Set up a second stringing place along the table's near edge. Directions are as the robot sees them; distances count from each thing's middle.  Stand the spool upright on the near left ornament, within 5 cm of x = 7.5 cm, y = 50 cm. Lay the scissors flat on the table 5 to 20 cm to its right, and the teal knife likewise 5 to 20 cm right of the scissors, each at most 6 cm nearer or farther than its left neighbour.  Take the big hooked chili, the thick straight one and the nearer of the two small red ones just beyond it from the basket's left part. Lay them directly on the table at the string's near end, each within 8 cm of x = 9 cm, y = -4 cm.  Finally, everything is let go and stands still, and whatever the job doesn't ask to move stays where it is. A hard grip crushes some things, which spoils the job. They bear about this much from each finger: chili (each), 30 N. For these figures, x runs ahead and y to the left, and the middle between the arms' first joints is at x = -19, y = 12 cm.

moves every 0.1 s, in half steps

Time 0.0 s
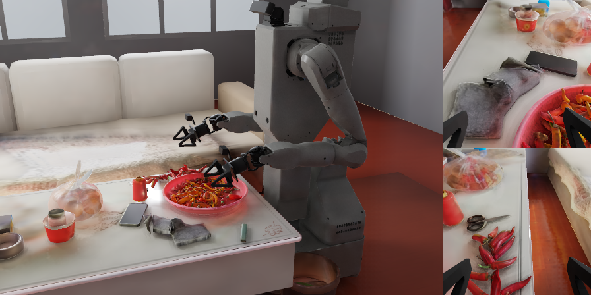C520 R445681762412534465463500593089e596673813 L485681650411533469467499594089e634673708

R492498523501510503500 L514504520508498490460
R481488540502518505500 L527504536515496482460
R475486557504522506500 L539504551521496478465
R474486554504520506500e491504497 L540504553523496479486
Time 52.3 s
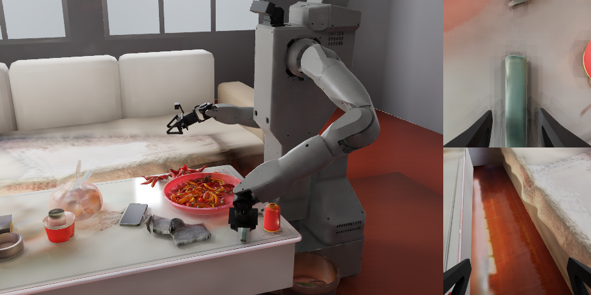C520 R430677797409541492491500600089e585676818 L519718621505586550600499492044e609615597

L502514507
L501508503
hold
hold
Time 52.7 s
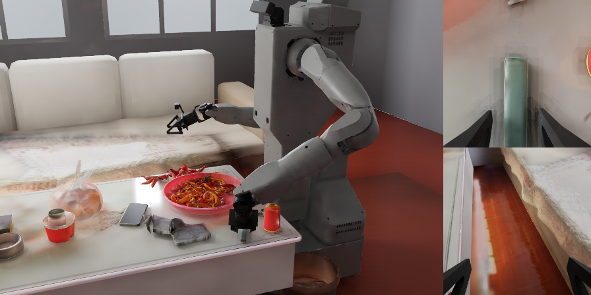C520 R430677797409541492491500600089e585676818 L519720622505586550600499492044e609616597

hold
hold
L500500500500500500460
L500500500500500500460
L500500500500500500471
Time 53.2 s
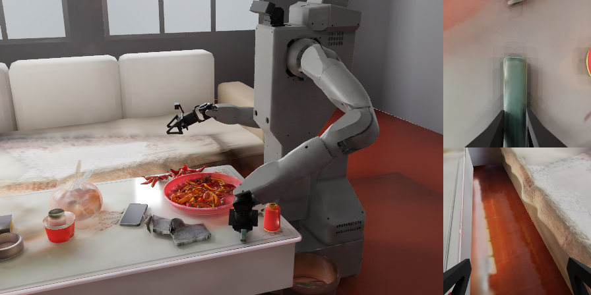C520 R430677797409541492491500600089e585676818 L519720622505586550600499492020e609616597

L500500500500500500481
L500500500500500500481
L500500500500500500481
L500480500
L499460502
L503442516502498501490
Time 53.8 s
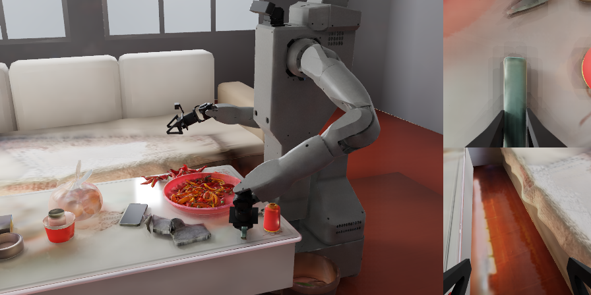C520 R430677797409541492491500600089e585676818 L520717624505586551600499492020e610614597

L506432519
L504454512
L503480503
L499496497
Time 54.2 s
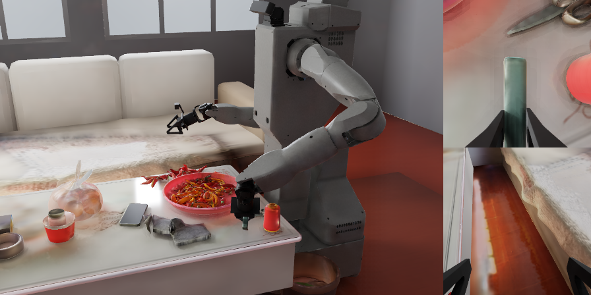C520 R430677797409541492491500600089e585676818 L521709625504586551600499493020e613608595

hold
hold
L506484525504498501490
L512472549506496502490
L519472571508496503490
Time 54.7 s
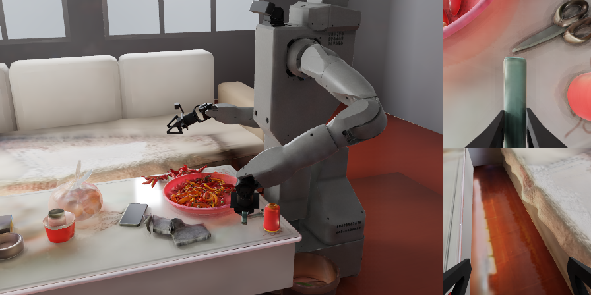C520 R430677797409541492491500600089e585676818 L520707630502585553600501494020e614607595

L526482567506494500490
L526492569506494500490
L527496572504494500490
L526498574504492500490
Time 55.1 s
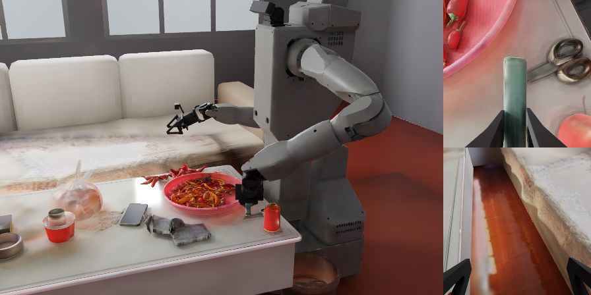C520 R430677797409541492491500600089e585676818 L524704645498583555600502500020e617604595

L526498575504492500490
L527498572503490499490
L527498572501490498490
L526498574501488498490
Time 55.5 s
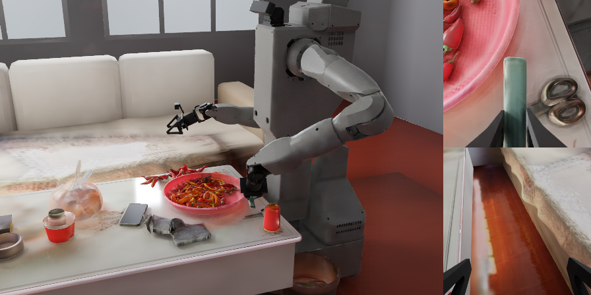C520 R430677797409541492491500600089e585676818 L527704657495583556600502506020e619603595

L526498574501488498490
L527500576499486497490
L526502575499486497490
L526506575499484497490
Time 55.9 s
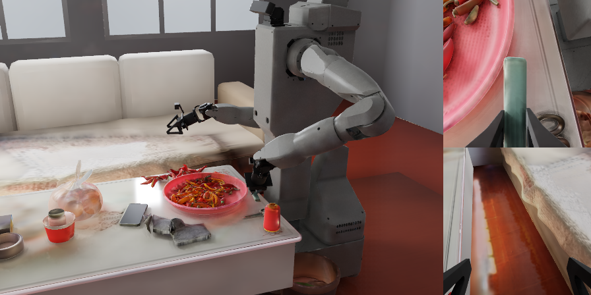C520 R430677797409541492491500600089e585676818 L532704672489585552598502518020e620605596

L523512577497484497490
L524524575498484495490
L520530567500484496490
L516524544501490496490e508540518
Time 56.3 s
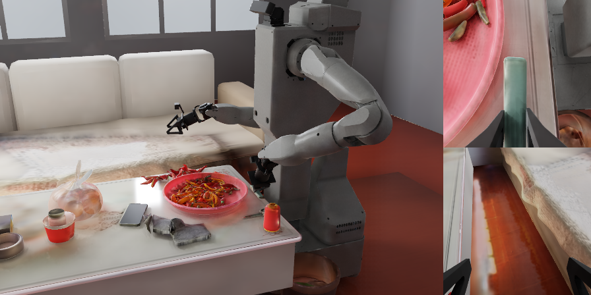C520 R430677797409541492491500600089e585676818 L535708684485586549596500529020e620612599

L511528528499492497490e509536516
L509534516499492497490
L513538516500494496490
L506530513
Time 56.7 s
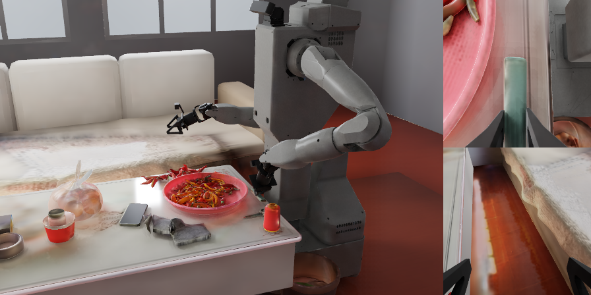C520 R430677797409541492491500600089e585676818 L536714687484587547594499533020e621617601

L503518510500496500490
L500514504
L504514501
L504518501
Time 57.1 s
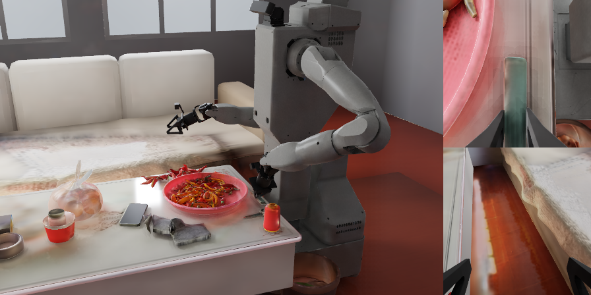C520 R430677797409541492491500600089e585676818 L536717687483587547594499535020e621620602

L504518501
L503516503
L503514503
L503508503
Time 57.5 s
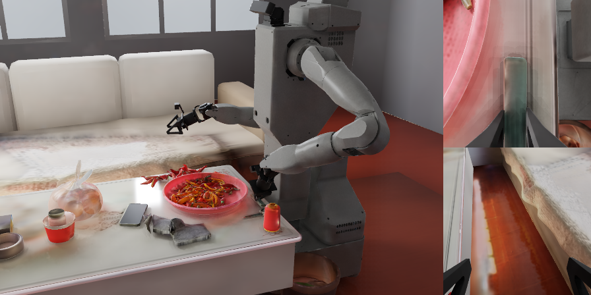C520 R430677797409541492491500600089e585676818 L536720687483587546594499535020e621621603

L503504503
hold
hold
R515504478501494498460 L501500503500502500519
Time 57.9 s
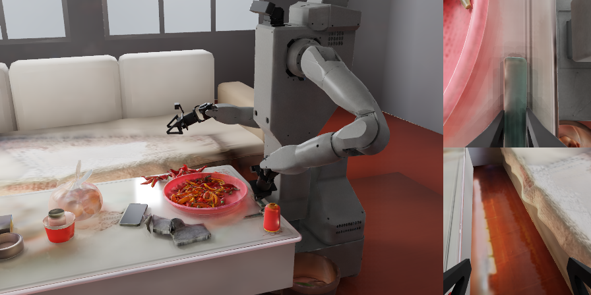C520 R430677796409541492491500600082e585676818 L536720688483587547594499535020e621621603

R529508457500486496460 L501500503500502500519
R538512442499480491461 L500500500500500500517
R540510444499478491482
R537508445501480492500 L502480490
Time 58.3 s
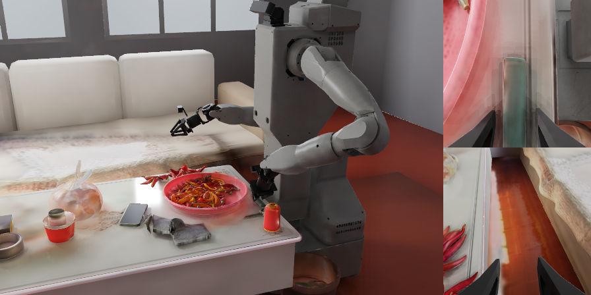C520 R437679786413545480479501598035e588674821 L537720688483587547594499535037e621620602

R540510444501480492500 L504460482
R542510439502478490500e503488539 L504446465499486497500
R538510442502478490500e497488544 L502444448497474497500
R537508445503478491500 L503450439495468496500
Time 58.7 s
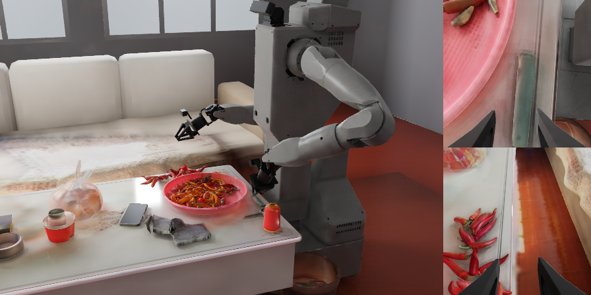C520 R445682774420551468465503594035e588672828 L536710682478587545589499546037e623611599

R537508445503480492500 L508456439496470492500
R538508442503478492500 L504460437498470495500
R541510441503478491500 L497460433499468497500
R537510445505480491500 L500464432499468497500
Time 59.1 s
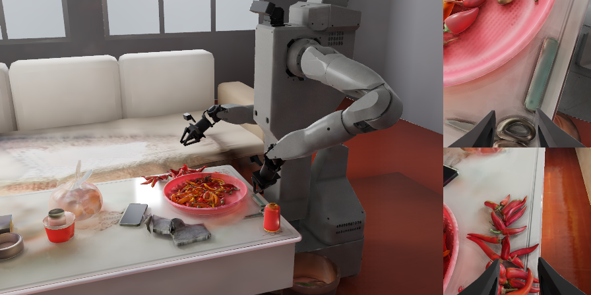C520 R452684763428556459453504588035e587671832 L535702672472588539578496563037e626598596

R535506445505480493500e472494536 L500462432501468498500
R537506441503478492500e465494538 L497460433501466503500
R533506446505478493500 L498460431500464504500
R531506450507480494500 L498462431502464505500
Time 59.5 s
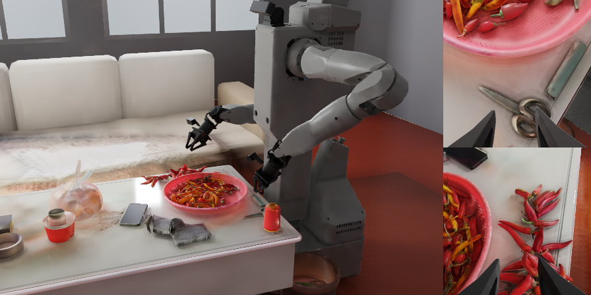C520 R460687751439562450440505580035e581670838 L534694657460586532557496582037e628580594

R533506446507480494500 L498460435502464505500
R537506439507480494500 L497460433502464507500
R532504441506480496500e449502517 L493456433500464511500
R531506443506480496500e441502521 L491458433500462513500
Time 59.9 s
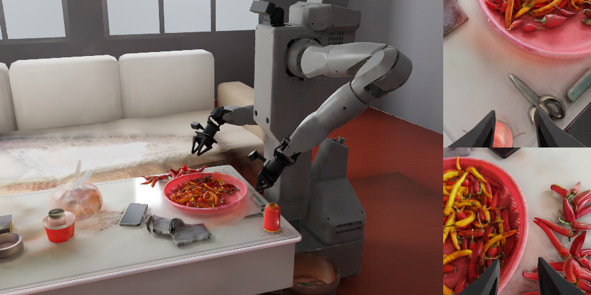C520 R469688737450566444429507570035e574671840 L533687645448583521534497594037e629566595

R529506449508480495500 L492458435500462513500
R527508450510482495500 L493460438499462515500e501442509
R526508446510482497500 L493460438499464515500e501448509
R531508445511478498500e353474552 L500478464500480506500
